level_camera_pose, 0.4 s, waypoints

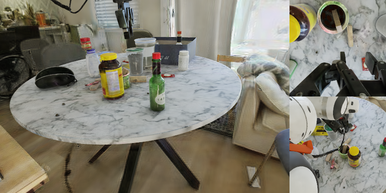R -67 75 699, 7 100 3, 22 -4 98, 40. Camera 280, -2 44 90, 100 5 0
R483519425507600503522496598040

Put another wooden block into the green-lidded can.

R499547428455588513527500596040
